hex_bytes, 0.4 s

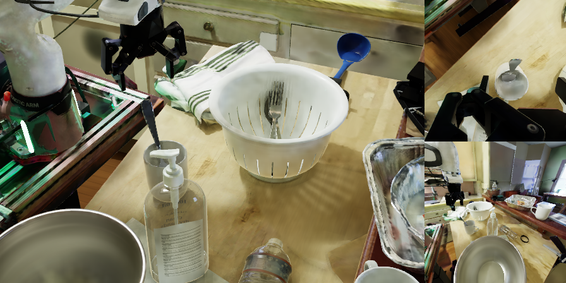R -130 650 990, -2 100 6, 91 0 42, 88. Camera 873, -1 62 78, 100 2 0

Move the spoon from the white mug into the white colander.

88E7EF9B38128237953BA
